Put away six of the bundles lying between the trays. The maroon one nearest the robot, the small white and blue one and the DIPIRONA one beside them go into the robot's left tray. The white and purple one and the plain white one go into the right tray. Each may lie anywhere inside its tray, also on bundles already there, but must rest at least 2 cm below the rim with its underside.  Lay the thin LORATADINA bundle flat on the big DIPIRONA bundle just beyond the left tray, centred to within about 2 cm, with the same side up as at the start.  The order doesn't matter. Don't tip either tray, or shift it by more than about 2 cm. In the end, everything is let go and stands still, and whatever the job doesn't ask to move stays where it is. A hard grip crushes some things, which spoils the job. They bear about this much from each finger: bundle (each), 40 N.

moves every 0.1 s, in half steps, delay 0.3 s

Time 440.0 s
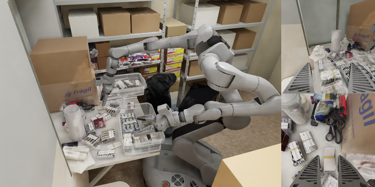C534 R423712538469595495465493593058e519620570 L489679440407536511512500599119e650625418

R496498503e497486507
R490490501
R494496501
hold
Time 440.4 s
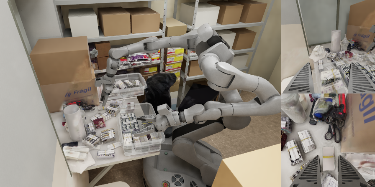C534 R423713540469595496465493593058e519620570 L489679440407536511512500599119e650625418

hold
hold
hold
hold
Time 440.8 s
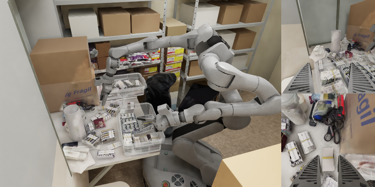C534 R423712540468595495465493593058e519619571 L489679440407536511512500599119e650625418

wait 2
R502506500
R504514499500502500500
R506520501
R508522497
R506520497
R506522499
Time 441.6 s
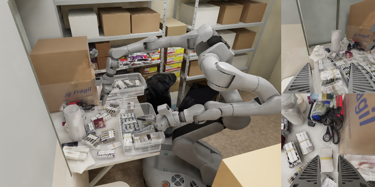C534 R422713540468595496466492594058e519619571 L489679440407536511512500599119e650625418

R504522499e500498502
R504522499e500496502
R495510497
R497512496
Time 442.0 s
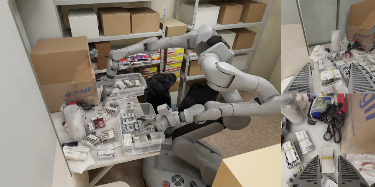C534 R423717540468595496466493594058e520621571 L489679440407536511512500599119e650625418

R502516498
R504518497
R504518499
R504516499
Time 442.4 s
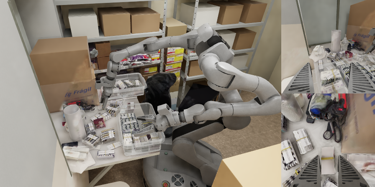C534 R423720540468595496466493594058e520621571 L489679440407536511512500599119e650625418

R504516499
R504516499
R504512499
R504508499
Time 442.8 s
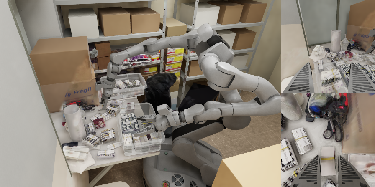C534 R423723540468595496466493594058e520622570 L489679440407536511512500599119e650625418

R502506500
R502506500
hold
hold
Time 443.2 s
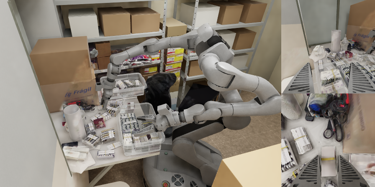C534 R423724540468595496466493594058e520623570 L489679440407536511512500599119e650625418

hold
R500500500500500500495
R500500500500500500495
R500500500500500500492
R500500500500500500492
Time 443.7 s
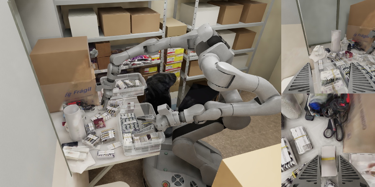C534 R423724540468595496466493594058e520623569 L489679440407536511512500599119e650625418

R500500500500500500492
R500500500500500500492
R500500500500500500492
R500500500500500500492
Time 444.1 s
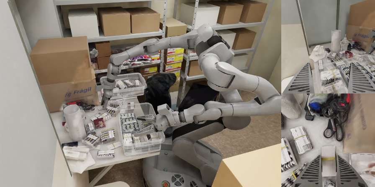C534 R423724540468595496466493594045e520623569 L489679440407536511512500599119e650625418

R500500500500500500492
R500500500500500500495
R500500500500500500495
R500500500500500500506
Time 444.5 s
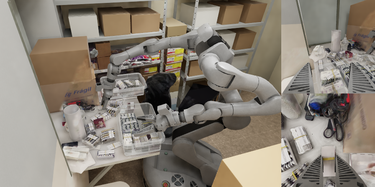C534 R423724540468595496466493594039e520623569 L489679440407536511512500599119e650625418

hold
hold
hold
R490474501
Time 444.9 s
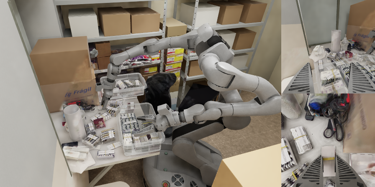C534 R423724540468595496466493594039e520622569 L489679440407536511512500599119e650625418

R479450505
R489416506
R507396505
R527390504
R540396510
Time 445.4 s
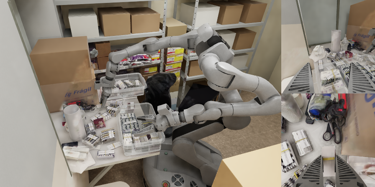C534 R421716541468595496466493594039e519619570 L489679440407536511512500599119e650625418

R542414536
R535426558
R523448571502492500500e524452567
R513464573500482500500e525448561
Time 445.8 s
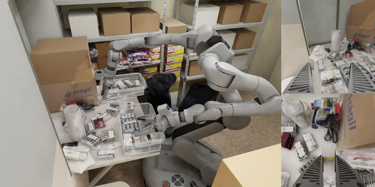C534 R428697542468595496466493594039e521611580 L489679440407536511512500599119e650625418

R501460575501480504500
R505470574500480502500
R509484575500480500500
R503484572498482500500
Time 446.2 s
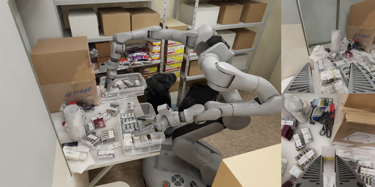C534 R431690554469595493458493591039e525605590 L489679440407536511512500599119e650625418

R496484541498490502500e518466526
R494484539498488502500e517468522
R490484554499482504500
R491488574501480504500
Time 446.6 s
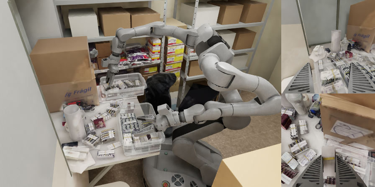C534 R434690570471595489446493584039e531600599 L489679440407536511512500599119e650625418

R492490544498490502500
R490496542498490502500
R494510557500484502500
R494514572500482502500
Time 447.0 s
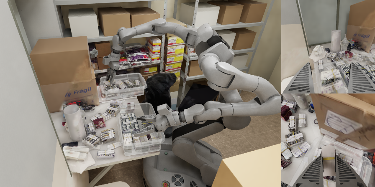C534 R433689580472595486437493577039e534597603 L489679440407536511512500599119e650625418

R489526560498490500500
R488544552
R493548537
R496548527
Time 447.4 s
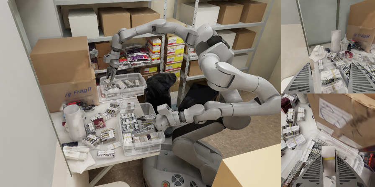C534 R432692591473595483429492570039e536598604 L489679440407536511512500599119e650625418

R497544521
R496540515
R498532510
R497524507e499526492
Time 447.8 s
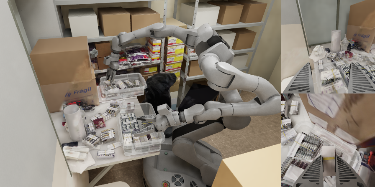C534 R430701599473595482429493570039e534604602 L489679440407536511512500599119e650625418

R496518503
R500520500
R498514500
R496510499
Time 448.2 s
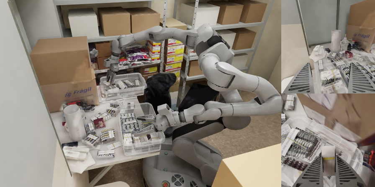C534 R430706601473595483429493570039e533609599 L489679440407536511512500599119e650625418

R498508498
R498508498
R496508501
R496504499
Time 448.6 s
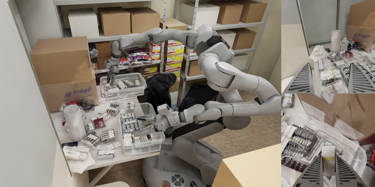C534 R430710602474595483429493570039e532611598 L489679440407536511512500599119e650625418

R495500497
R495498497
R498498498
R498498498
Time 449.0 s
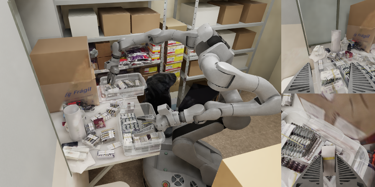C534 R430711602474595483429493570039e532613597 L489679440407536511512500599119e650625418

R498498498
R498498498
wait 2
R500500500500500502522
R500500500500500502522
R500498500500502500514
R498496500
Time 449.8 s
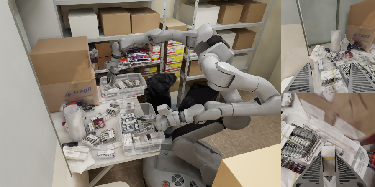C534 R430711602473595482428493570042e532613597 L489679440407536511512500599119e650625418

R498496500
hold
hold
hold
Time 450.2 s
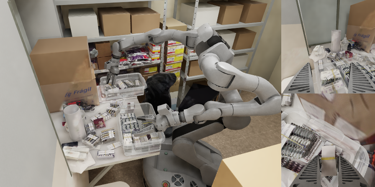C534 R430711602473595483429492570059e532612598 L489679440407536511512500599119e650625418

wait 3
R504480497503484495500
R508458497507470491500
R512446496511462492500
R517446491511462494500
R522448487511462494500
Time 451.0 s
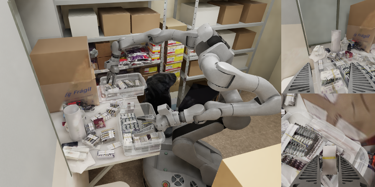C534 R431707602478596482422494563059e531611597 L489679440407536511512500599119e650625418

R526450484511462494500
R526458472511462494500
R527466466513460494500
R526476458514460496500
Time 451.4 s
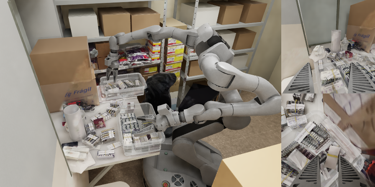C534 R435699599486598484410494543059e529605596 L489679440407536511512500599119e650625418

R523480452512462496500
R521486450512462498500
R519490451514460498500
R517492449514460498500e495456493
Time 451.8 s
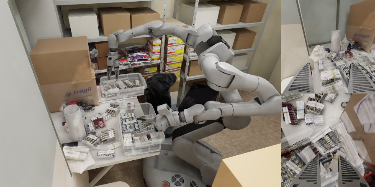C534 R441693591493599490402495517059e530598598 L489679440407536511512500599119e650625418

R516494447514460500500e492454489
R509486440512460502500
R514492443512460502500
R516500447512460502500
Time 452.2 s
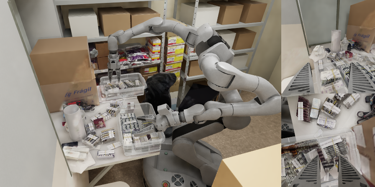C534 R445691580496600498401496486059e530590598 L489679440407536511512500599119e650625418

R516502447512460502500
R514502447512460502500e491464479
R514504445513460504500e491462477
R512500442513460506500
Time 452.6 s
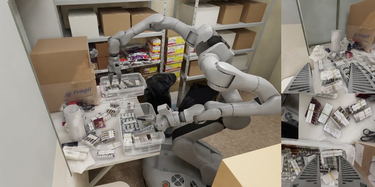C534 R447690570494600504407496463059e529585596 L489679440407536511512500599119e650625418

R514504445513460506500
R512510448511462506500
R513514450511462506500
R513524454511460506500
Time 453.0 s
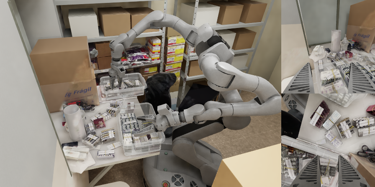C534 R450691558489599510420497439059e527579592 L489679440407536511512500599119e650625418

R512534458509460507500
R505546479509462507500
R500554498509462507500
R505540503506478501500
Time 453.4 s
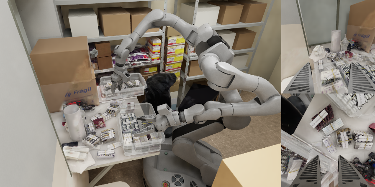C534 R451694548480597513440498420059e526576589 L489679440407536511512500599119e650625418

R509536503504482501500
R499536506505478503500
R505538507505478503500
R505530507502484502500
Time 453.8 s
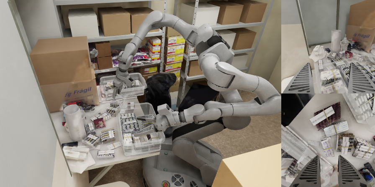C534 R450701546472595512457499410059e525577589 L489679440407536511512500599119e650625418

R507526505502490500500
R505524507502494500500
R505522507502494500500
R503518506
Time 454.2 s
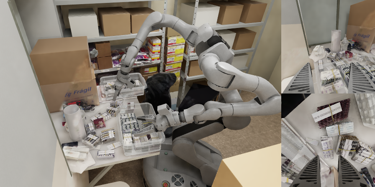C534 R449707546468594510469499405059e525579590 L489679440407536511512500599119e650625418

R505518505502496500500
R503518506
R501518508502496500500
R501514506
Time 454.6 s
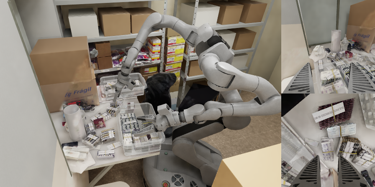C534 R450710547467594509471499404059e525580590 L489679440407536511512500599119e650625418

R503510508
R503508506e501510506
R503506506
R503506506
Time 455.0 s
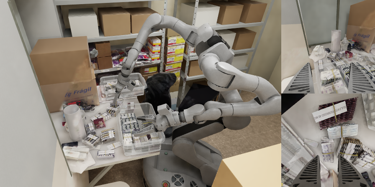C534 R449711547467594509473499404059e525581590 L489679440407536511512500599119e650625418

R503504506
R503504504
R503504504
R503502504
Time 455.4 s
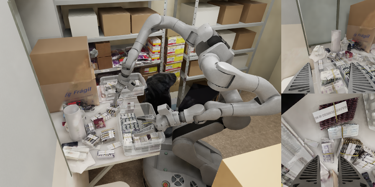C534 R450712547467594509473500404059e525582590 L489679440407536511512500599119e650625418

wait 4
R502508500
R502514502
R502516502500498502500
R498514500
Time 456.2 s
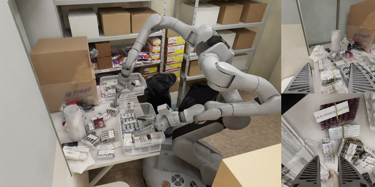C534 R450712547467594509473500404059e525582591 L489679440407536511512500599119e650625418

R499516496
R499516496
R496514499
R494510499
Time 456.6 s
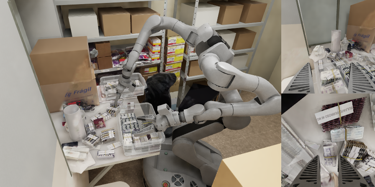C534 R451716548467594509475501403059e525584591 L489679440407536511512500599119e650625418

R494508499
R494508499
R494510499
R493510497
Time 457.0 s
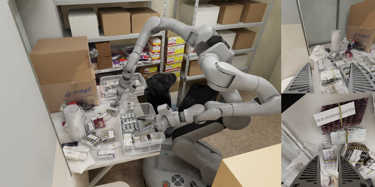C534 R451718548467594509475501403059e525586590 L489679440407536511512500599119e650625418

R493504497
R494500499
R494498499
R494498499
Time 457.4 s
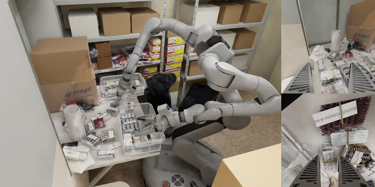C534 R451720548467594509475501403059e524587590 L489679440407536511512500599119e650625418

R494498499
R494498499
R496498499
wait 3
R500500500500500500495
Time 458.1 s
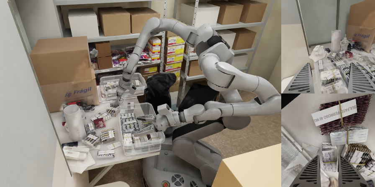C534 R451720548467594509474500403059e524587590 L489679440407536511512500599119e650625418

R500500500500500500495
R500500500500500500492
R500500500500500500492
R500500500500500500492
R500500500500500500492
R500500500500500500492
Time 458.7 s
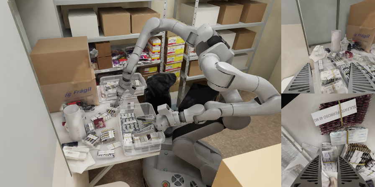C534 R451720548466594509474500403050e524587590 L489679440407536511512500599119e650625418

R500500500500500500492
R500500500500500500492
R500500500500500500492
R500500500500500500495
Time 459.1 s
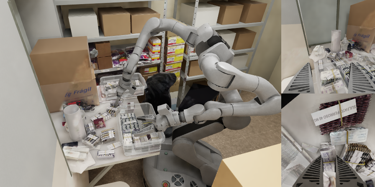C534 R451720548466594509474500403038e524587590 L489679440407536511512500599119e650625418

R500500500500500500495
R500500500500500500506
hold
hold
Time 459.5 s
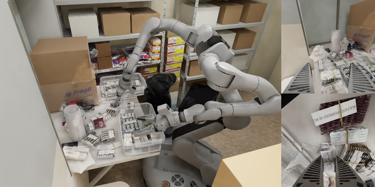C534 R451720548466594509474500403037e524587590 L489679440407536511512500599119e650625418

hold
R491474493
R480450487
R481414481
R487396482
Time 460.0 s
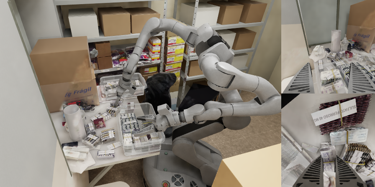C534 R450719548466594509474501403037e524585590 L489679440407536511512500599119e650625418

R496388486
R503392493
R500408514e528468526
R495424531e529480532
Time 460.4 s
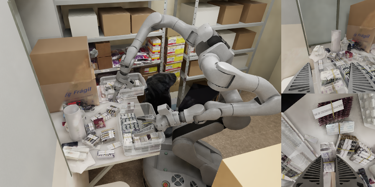C534 R447704545466594510474501403037e525579590 L489679440407536511512500599119e650625418

R492454554500502498500
R483470565500504500500
R484480567
R483490565500504500500
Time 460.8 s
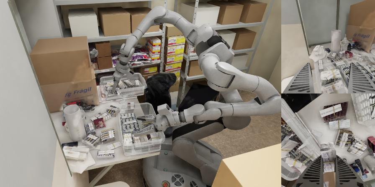C534 R446687551467594509474500403037e531572595 L489679440407536511512500599119e650625418

R482498569500506500500
R482502569500506500500e513524522
R484508569500506498500e511530521
R486514569500506498500
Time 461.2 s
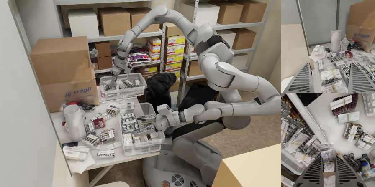C534 R443685563467594511471501404037e534572598 L489679440407536511512500599119e650625418

R486514567498506500500
R486518567498506498500
R486520569500506498500
R488522569502506498500
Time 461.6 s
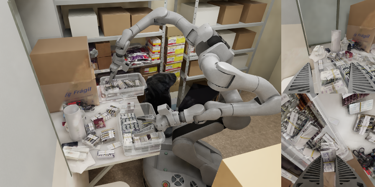C534 R438686577467593512467501406037e536576602 L489679440407536511512500599119e650625418

R489526564500506498500
R489530560e496538503
R495528545500504498500e496534503
R500534528
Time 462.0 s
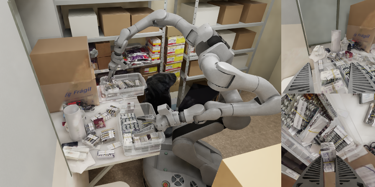C534 R434689591467593514462500407037e536580603 L489679440407536511512500599119e650625418

R499534518500502498500
R498532512
R499528508500502498500
R502516502
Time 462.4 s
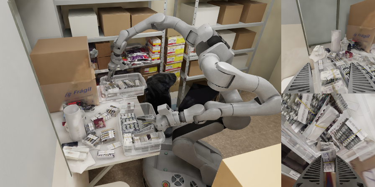C534 R432694600468594515460500409037e535586603 L489679440407536511512500599119e650625418

R502514498
R500514498
R498514498
R498512500
